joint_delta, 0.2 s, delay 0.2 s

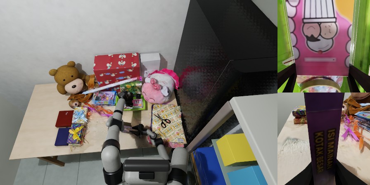R joints 27 11 -18 -108 -9 -9 -63, 352 108 67, 18 98 -5, 98 -18 0, 27. L joints -44 -1 -13 -38 -54 5 -77, 603 110 66, -1 -22 -98, -100 -1 1, 72. Camera -100 12 1296, 55 2 -83, 0 -100 -3

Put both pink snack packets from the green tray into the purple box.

R500500500500500500500498 L425563336493695538500497
